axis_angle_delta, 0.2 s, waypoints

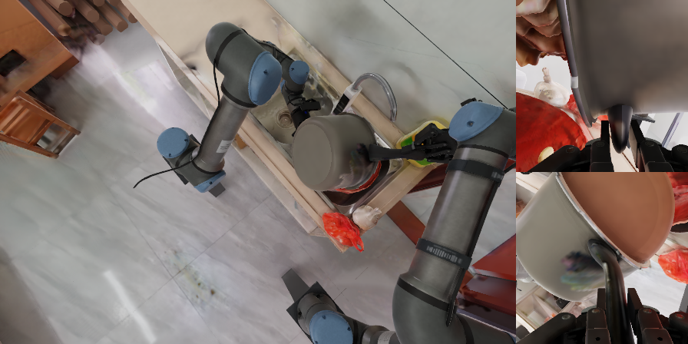R 478 -135 1127, -50 38 -78, 22 -82 -53, 21. L 398 68 826, -40 -91 7, -83 39 39, 20. Camera 27 -29 1819, 14 17 -97, 76 -65 0

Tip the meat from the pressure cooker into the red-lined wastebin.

right position: 1.3 -0.7 -0.3; rotation: 0.41 0.91 -0.07 2.3; gripper: 0.0
left position: 0.3 -0.2 0.2; rotation: 0.51 0.86 0.00 1.9; gripper: 0.0
